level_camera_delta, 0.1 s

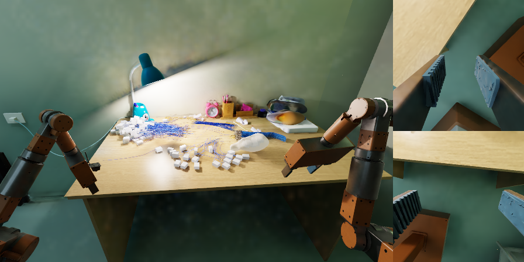R 346 418 498, -8 93 37, 98 1 19, 88. L -378 497 506, 11 99 9, 67 0 -75, 33. Base. Camera 574, 0 47 88, 100 0 0

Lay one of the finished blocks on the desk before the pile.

R500500500 L500496508498509503499
